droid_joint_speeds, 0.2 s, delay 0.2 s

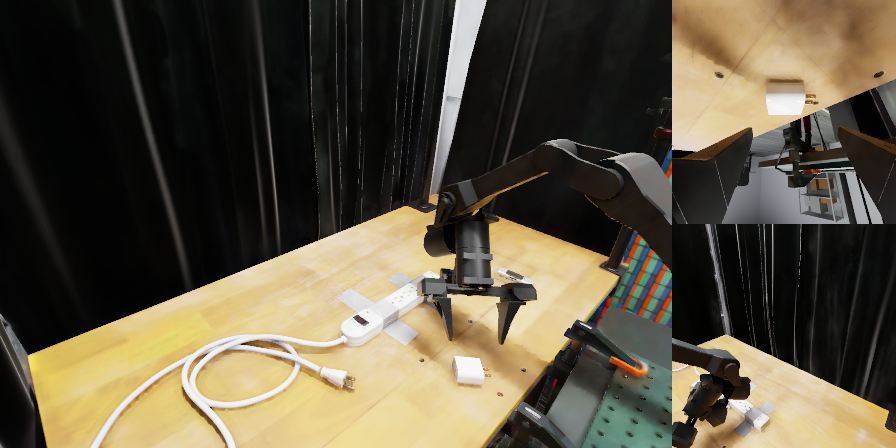R joints -11 146 106 -86 -23 29, 338 5 70, -46 48 -75, -73 -69 1, 78. Camera 150 508 513, 65 -61 -45, -67 -74 3

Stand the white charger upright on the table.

[0.05, 0.07, -0.22, 0.34, -0.01, 0.02, 0.09]
